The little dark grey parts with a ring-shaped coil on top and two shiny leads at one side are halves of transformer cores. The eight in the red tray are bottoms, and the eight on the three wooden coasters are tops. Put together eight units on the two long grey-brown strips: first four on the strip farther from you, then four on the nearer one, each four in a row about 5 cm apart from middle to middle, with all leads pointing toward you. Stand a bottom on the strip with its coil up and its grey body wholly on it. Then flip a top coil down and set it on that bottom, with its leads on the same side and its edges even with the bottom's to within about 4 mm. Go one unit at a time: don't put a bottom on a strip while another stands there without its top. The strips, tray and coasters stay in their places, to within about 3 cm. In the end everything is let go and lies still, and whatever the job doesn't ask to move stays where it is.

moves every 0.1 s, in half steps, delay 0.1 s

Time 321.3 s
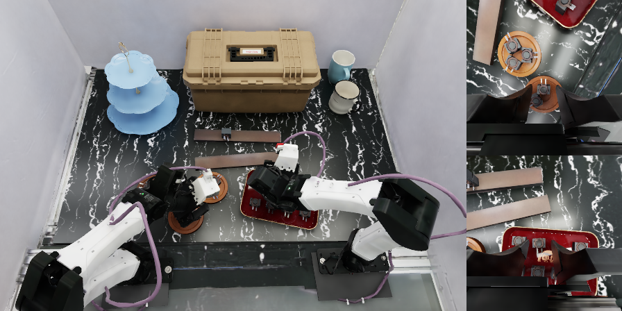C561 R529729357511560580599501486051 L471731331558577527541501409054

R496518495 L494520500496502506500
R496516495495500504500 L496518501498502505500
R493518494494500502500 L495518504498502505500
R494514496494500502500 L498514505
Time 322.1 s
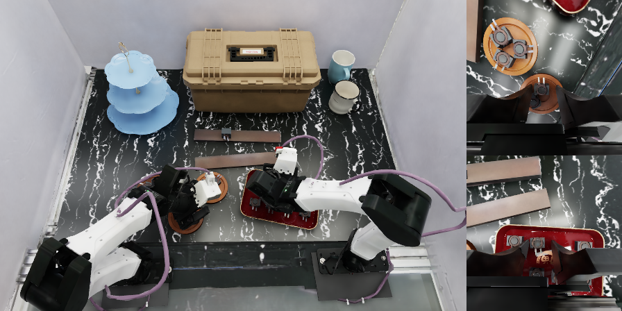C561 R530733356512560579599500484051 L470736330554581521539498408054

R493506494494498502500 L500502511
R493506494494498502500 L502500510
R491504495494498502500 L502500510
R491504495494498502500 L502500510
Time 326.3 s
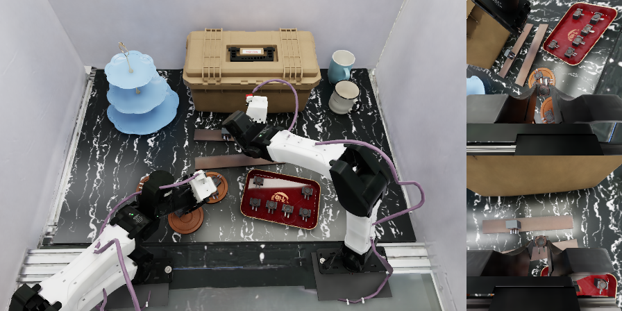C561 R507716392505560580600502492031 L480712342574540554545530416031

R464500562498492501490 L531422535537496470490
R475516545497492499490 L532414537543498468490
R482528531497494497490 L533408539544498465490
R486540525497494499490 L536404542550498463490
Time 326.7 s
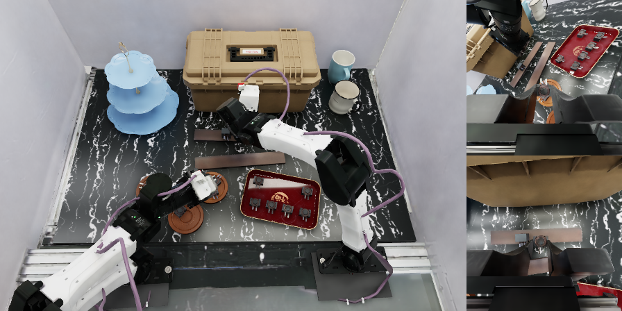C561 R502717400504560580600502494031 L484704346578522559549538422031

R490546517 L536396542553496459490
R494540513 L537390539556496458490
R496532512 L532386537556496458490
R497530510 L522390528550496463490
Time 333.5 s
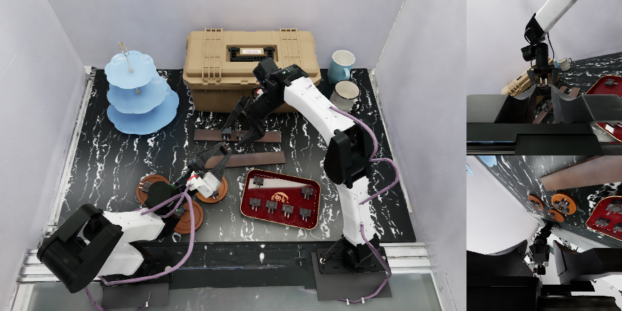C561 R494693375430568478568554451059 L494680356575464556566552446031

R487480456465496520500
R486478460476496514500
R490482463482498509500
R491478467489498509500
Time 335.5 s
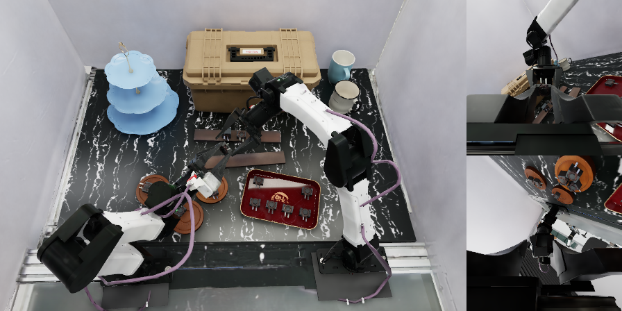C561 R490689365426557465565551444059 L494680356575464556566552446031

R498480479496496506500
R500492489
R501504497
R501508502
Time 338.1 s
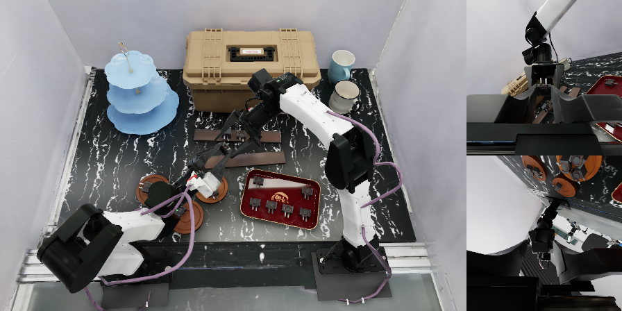C561 R490687362426555462566550444059 L494680356575464556566552446031

hold
hold
R500498500500500500461
R500498500500500500461
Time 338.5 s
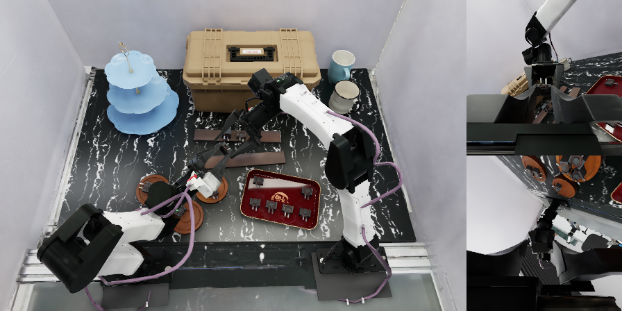C561 R490687363426555462566550444049 L494680356575464556566552446031

R500498500500500500471
R500500500500500500490
R500500500500500500490
R500500500500500500491
L498500501500500500519
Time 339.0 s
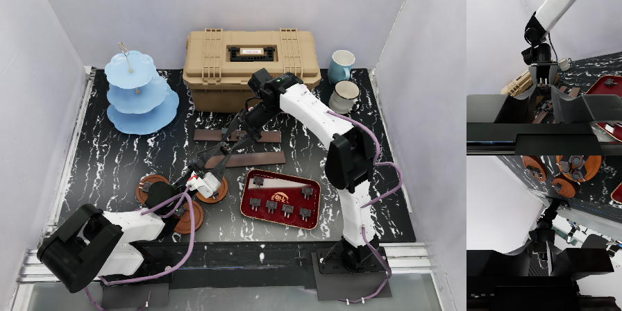C561 R490687363426555462566550444031 L494680356575465556566552445031

L498500501500500500519
L498500501500500500516
hold
hold
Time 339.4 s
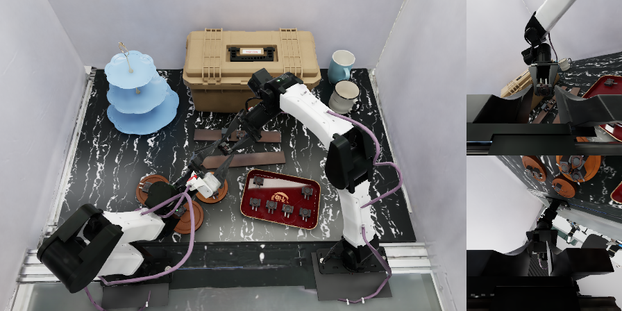C561 R490687363426555462566550444031 L494680356575465556566552445048

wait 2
R502504506
R504508511
R506512519 L500498496
R510514524 L498494490
R510516526505500496490 L496492484
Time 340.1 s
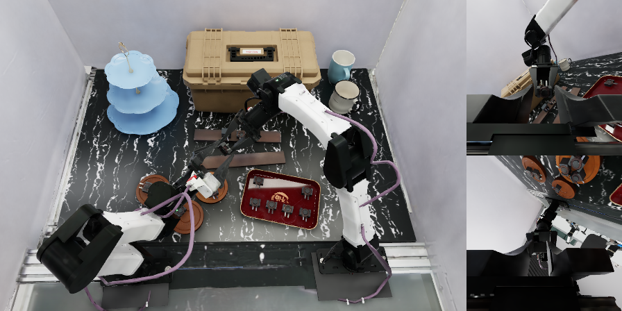C561 R490688364426556462566550445031 L494679356575463556566552446048

R514516529512502493490 L493494483
R515518533524502484490 L497510486489502509500
R518524534536500477490 L496524491483504516500
R519530542542500470490 L495548498471508529500
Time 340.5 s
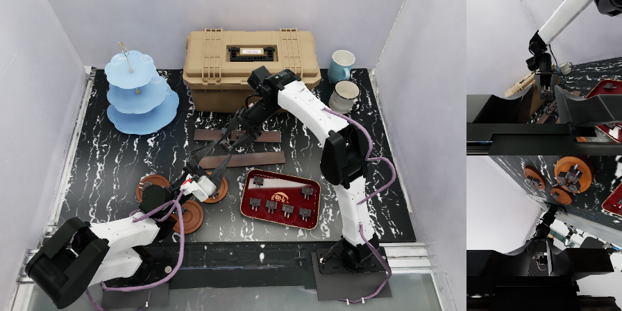C561 R491690368429562467569552449031 L492675352574461554566552446048

R520538544547500466490 L493568505463512541500
R523544547548502464490 L492588512455516548506
R523548547548502464490 L493594514452520552506
R519544548550500465490 L495602509450522552505
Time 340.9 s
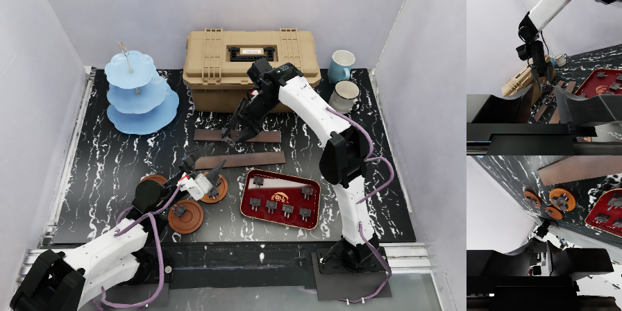C561 R494695374440578482576550459031 L489680353581480555556555438053

R513538549553498466490 L494604502448526553500
R511532554558498466490 L492600497450526552500
R510530558560498467490 L489592494453526549500
R511526560561500469490 L486594493453526549500
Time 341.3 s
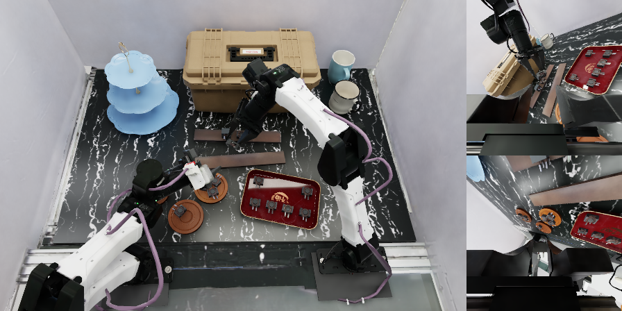C561 R496701378454589498585543470031 L487692355586510549538552423054

R513524564561500469490 L483598490451526550500
R516522561561500469490 L480592487452526547500
R516510562563500470490 L477586486454526546500
R515504563566500471490 L475584482453526545500
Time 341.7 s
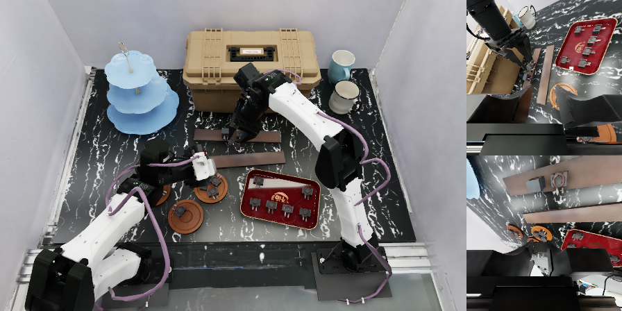C561 R497709383470594516592533480031 L484704356585538537520542411054

R516496567568500471490 L475582480453526545500
R513490570571500472490 L474580478455526544500
R514490572571500472490 L471576477455526544500
R515488574571502472490 L470570478455524544500
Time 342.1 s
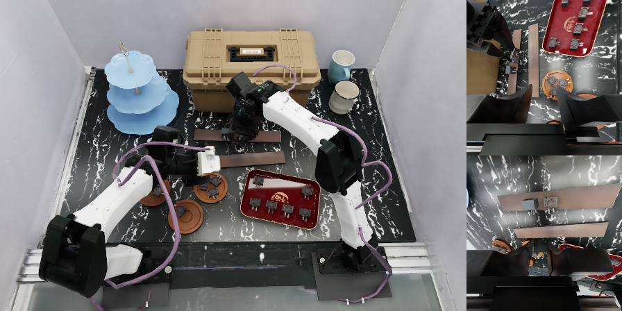C561 R499715388484592536597521490031 L481715356577561519503526404054

R515484574571502474490 L468564480456522546500
R513478575571502474490 L470556480462518539500
R511470571572502475490 L475550476466516533500
R506464564565502480490 L479542474475510523500
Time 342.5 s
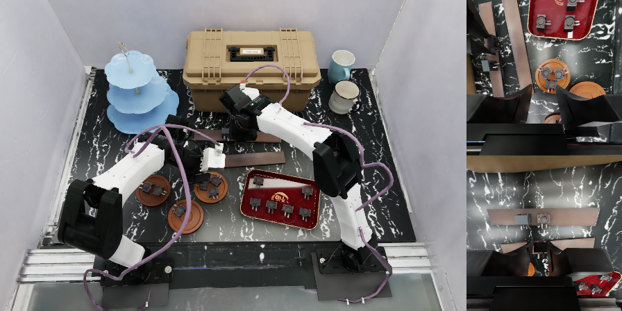C561 R501722393496583556600507497031 L478724356565576503492510401054

R505462554559504485490 L487534477483508516500
R503454546547506494490 L494522481489506509500
R502456538537506500490 L498520484489506504500
R501458530529506503490 L500522483489504504500
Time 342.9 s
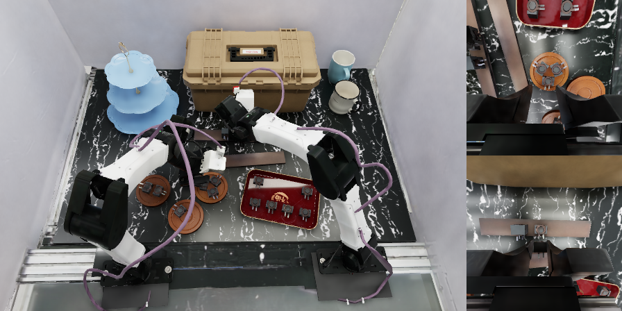C561 R501724397501573568600499500031 L476726355562579499490507401054

R503466523526506505490 L500526483488504503500
R503466518521506504490 L500522483488502503500
R502468514519506505490 L499520481490502502500
R500468515519506505490 L499520481488502503500
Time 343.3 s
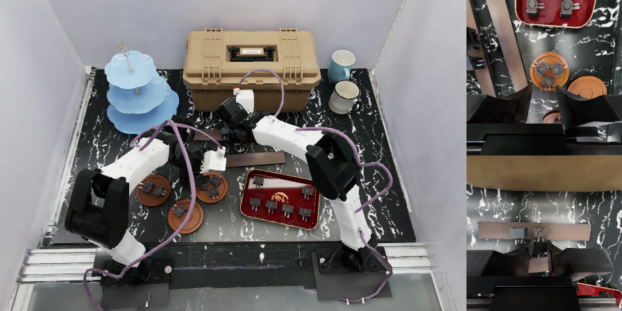C561 R501725398501572570600498500031 L476727356561579499489507401054

R500468515519506505490 L499518481488504503500
R503468514517506504490 L500516483488504503500
R503466512517506504490 L500516483488504503500
R503466512517506504490 L500512483490502502500
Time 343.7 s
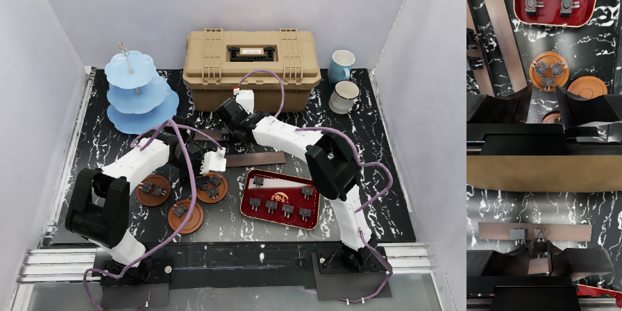C561 R501726398501571570600499499031 L476729355561579497489505401054

R503464512517506504490 L500506485492502501500
R503466512517506504490 L502500488
R500466511515504505490 L501498491
R497466510513504506490 L500498496
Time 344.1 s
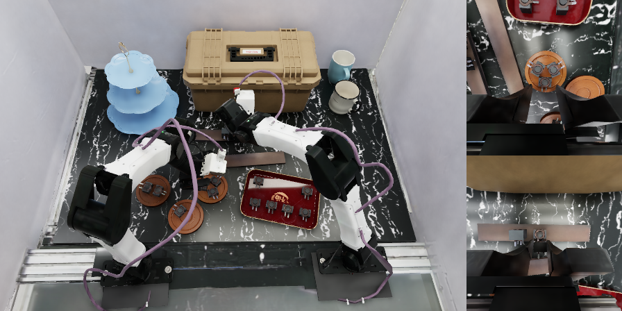C561 R502725399502569573600499498031 L476730353560580494488502401054

R497474508508502503490
R499490503 L503498501
R500504500 L503498503
R499508498 L503498503
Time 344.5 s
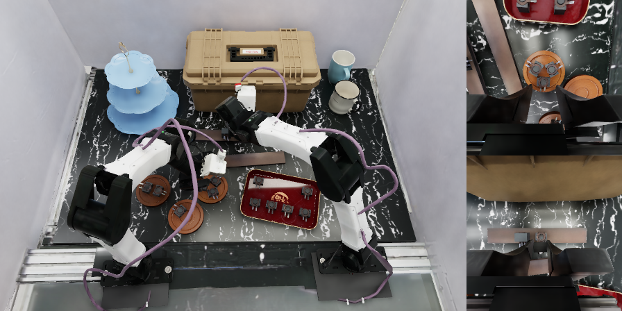C561 R501720400502565576600501497031 L475730353560580494488501401054

R499510498 L503498503
R499508498 L503498503
R499508498 L503498503
R499508498 L503498503
R499508498 L503498503
R499508498 L501498504
R499508498 L501498504
R498506501
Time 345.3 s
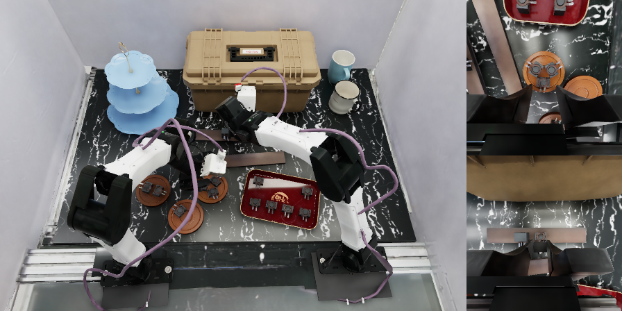C561 R502720400502565576600501497031 L476730353560580494488501401054

R498506501
R499512513503500501490 L500506504
R500520522504502500490 L500512504501502502500
R501520523506502500490 L499514503
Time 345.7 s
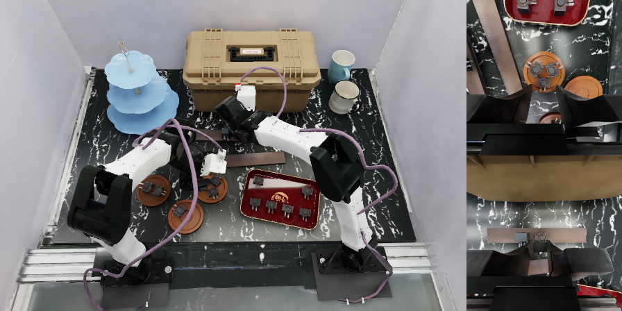C561 R501721400502565576600500497031 L476730353560580494488502401054

R502518527507502501490 L496518501499504503500
R506510530510504503490 L496518501
R506506532510504503490 L494518502499504503500
R509506527509504501490 L494514502
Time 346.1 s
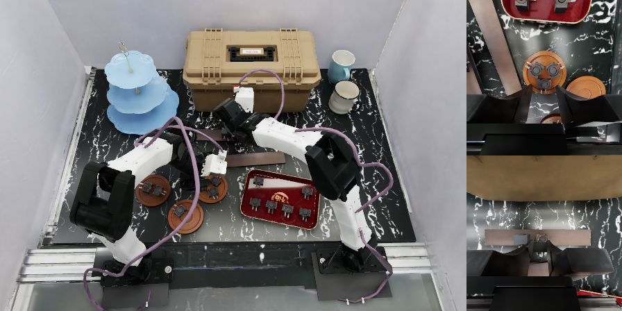C561 R500723402501564576600501497031 L476732353560580492486500401054

R512512523506504500490 L494516500499502503500
R513512521506504500490 L494516500500504504500
R515510520506504500490 L496514500
R516510517506504498490 L493514499
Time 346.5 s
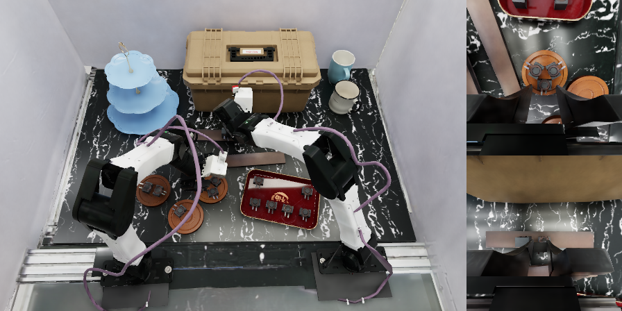C561 R499725403501564577600502498031 L476734353559580490485499401054

R517514515503506497490 L494512500
R519514514503506497490 L494510500
R520514513503506497490 L493510499
R519508514504506499490 L492510497
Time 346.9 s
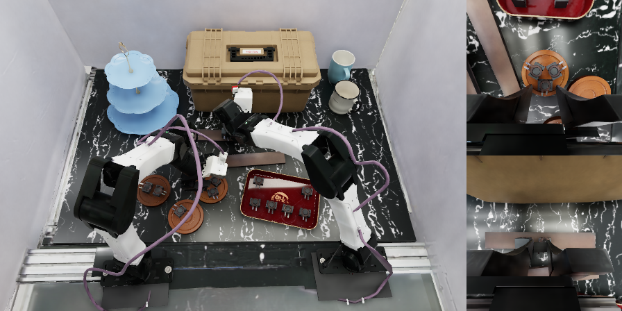C561 R499726403501564577600501498031 L476735354559580491484500401054

R518504512504506499490 L492508497
R518504512504506499490 L491508495
R518504512504506499490 L491508495
R516504513 L491508495
R514506507 L491508495
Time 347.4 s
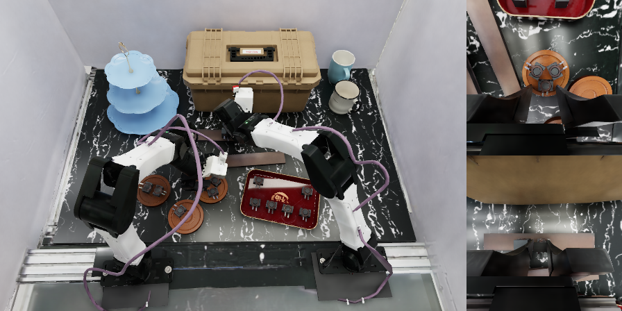C561 R500725405502563578600502496031 L476735354559580491484500401054

R507508501 L491508495
R503508497 L491508495
R499504496 L495504498
L496502500
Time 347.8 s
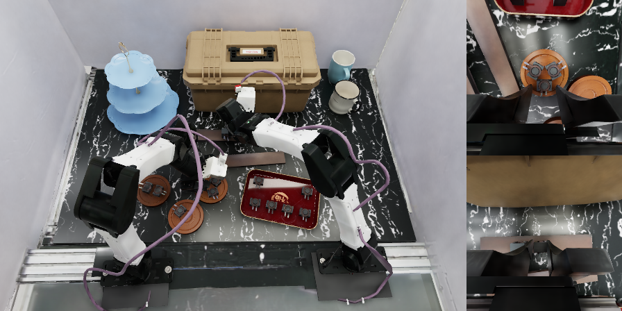C561 R501726405504562578600501495031 L476736353559580490484500401054

hold
hold
hold
hold
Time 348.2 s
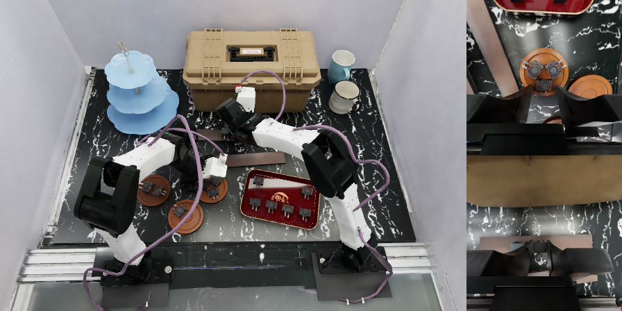C561 R501726405504562578600501495031 L475736353558581490484500401054

R500500500500498500518 L500500500498500501466
R499500498500498500518 L500500500498500501466
R500500500500498500515 L500500500498500501474
R499500498 L500496500500500500491
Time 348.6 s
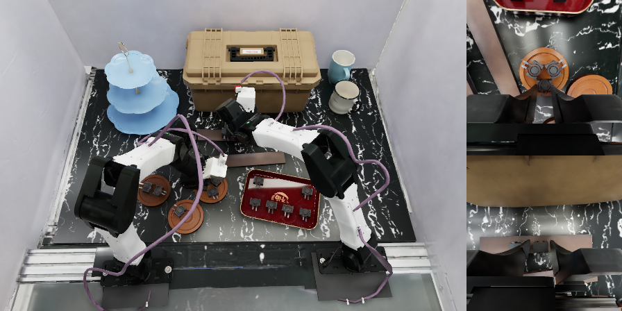C561 R502727405504562578600501495047 L475736353558581490484499401030

L501496502500500500490
L501496502500500500490
L501496504
R498478501 L501496504
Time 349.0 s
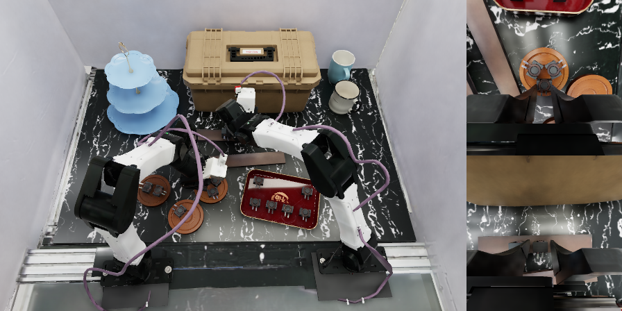C561 R502727405504562578600500495047 L475736353558581490484499401031

R499462503505498502500 L501496504
R499448503505498502500 L503482503503498497490
R498434501506498504500 L503468503505496496490
R497424503506498504500 L503456503507494495490
R497416503506500504500 L504444505508492493490
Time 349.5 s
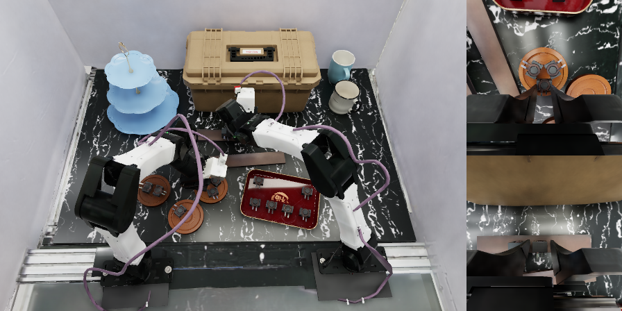C561 R502726405504563578600499496047 L475736353557581489484498401031

R501414493507502506500 L505438507508492493490
R509420479505504507500 L505440507508494493490
R526432451502506506500 L505450507504490494490
R539448430500510504500 L505460507501484493490
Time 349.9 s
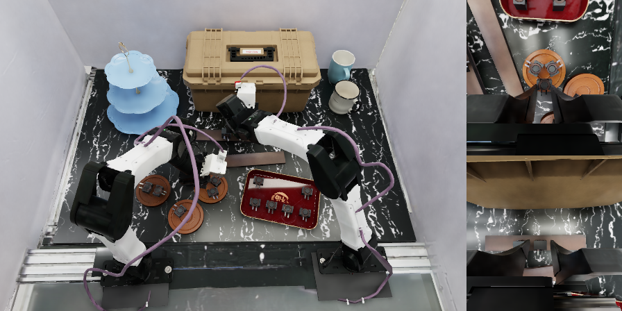C561 R503719404503561579600500496047 L475730353558581492485500401031

R537466431499510503500 L505466507501484493490
R532474425500510504500 L507466512500476489490
R533480422500512504500 L511466517499470487490
R540484411500512504500 L513466523500464485490
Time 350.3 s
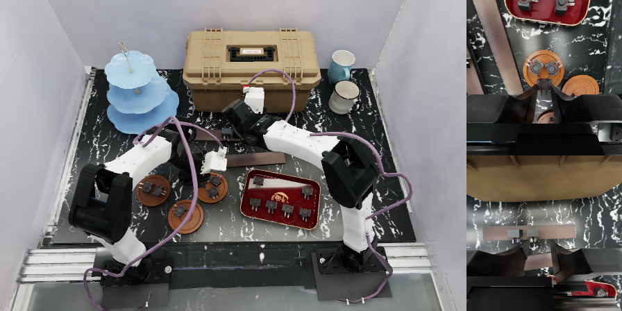C561 R509718393506563577600499493047 L475729353559581493493497400031

R541478410500514506500 L516464528501462482490
R541478410501514508500 L518466529501460480490
R544482411501514508500 L517470527498460479490
R546488410500514506500 L519474525496460478490
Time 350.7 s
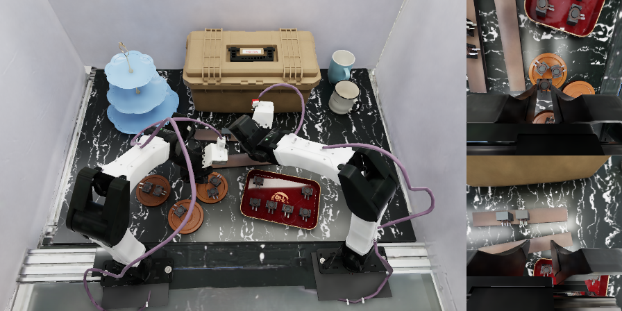C561 R515717380507564576599501490047 L476726356562579503510496401031

R548492410500516504500 L520474522495462476490
R548492410500516504500 L520474522494462474490
R550496411499516503500 L522470522496462474490
R554498409499516503500 L522468523497464471490
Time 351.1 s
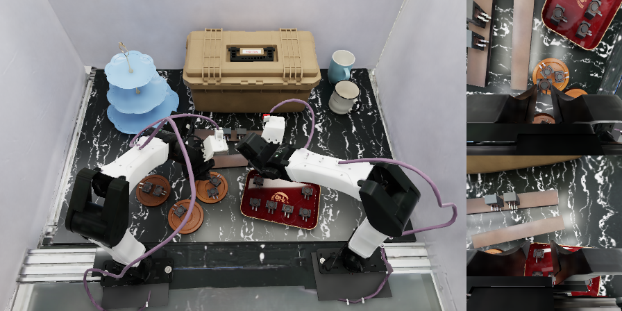C561 R521718367509565575599503486047 L478726359564576510526490404031

R555500411500516500500 L522468523497464471490
R556504409500516500500 L521466526496464469490
R559506410500516500500 L521466526496466469490
R561508411499518498500 L521466526496466469490
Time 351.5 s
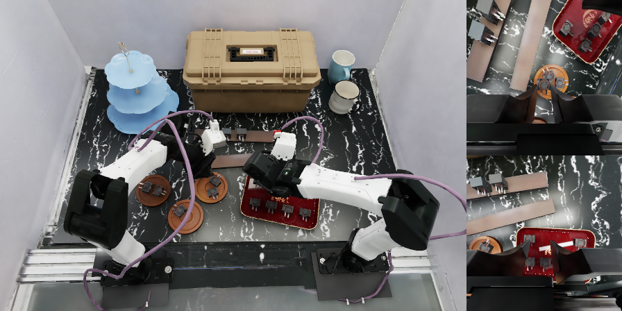C561 R527719354510567574598504483047 L479725361568572517541483411031

R562508413497518499500 L524464527495466465490
R560506420499518498500 L524462527497466465490
R559508431499518496500 L522462528497468467490
R553512444500518496500 L523458530497468465490
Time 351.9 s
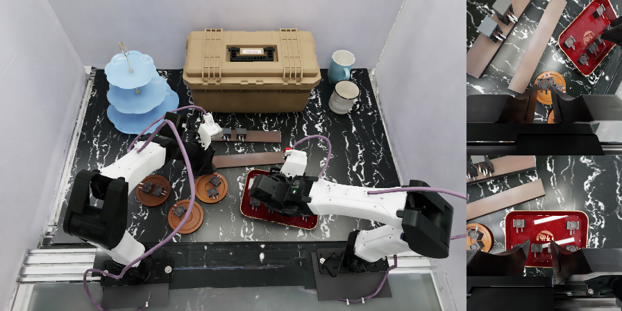C561 R532721342512568572598506479047 L481724363571567524553473420031

R547514457500516496500 L523456532498470462490
R541514468502514495500 L520458529498472464490
R533512480502510495500 L520458529498472462490
R526508490505508496500 L521458526498474462490
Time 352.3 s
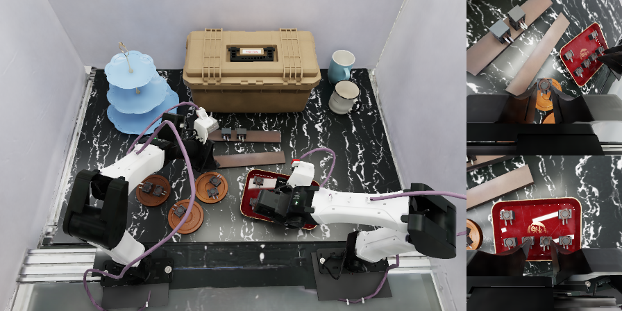C561 R536724337515569570596505474047 L483723366573561531561462430031

R522508496504506494500 L522458528498476464490
R518508497504504494500 L519458527498478464490
R513506499505504496500 L517460527498480464490
R511508500505502496500 L517464526497480465490
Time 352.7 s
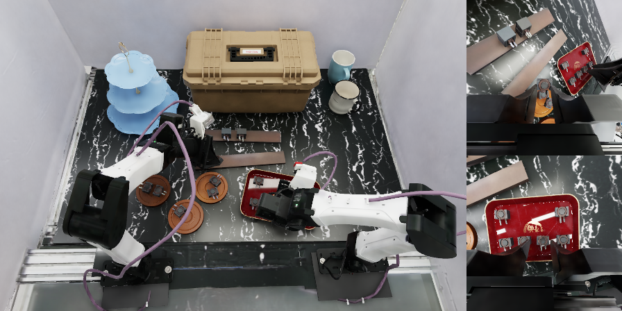C561 R537726337516569570596505473047 L486720369576553537564451440031

R511508500505502496500 L515470522498484468490
R511504500504502494500 L513474516501490476490
R511500500504502494500 L508480510503494481490
R511498500504502494500 L505484507506498487490
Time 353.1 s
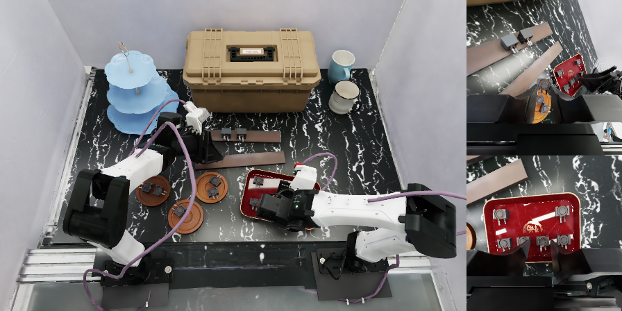C561 R537727337516569570596506472047 L487718371578548541563444446031

R511498500504502494500 L502488506504500490490
R511498500504502494500 L501488504507500491490
R511498500504502494500 L501488504506500493490
R510498498502502495500 L501490504507500495490
